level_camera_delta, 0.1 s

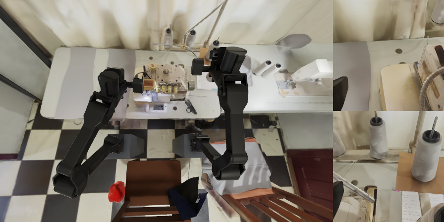R 215 487 360, -1 52 85, 100 0 2, 86. L -154 559 318, 15 49 86, 99 -4 -15, 86. Camera 812, 5 96 26, 100 -5 0

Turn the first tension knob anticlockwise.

L546516463513513488500
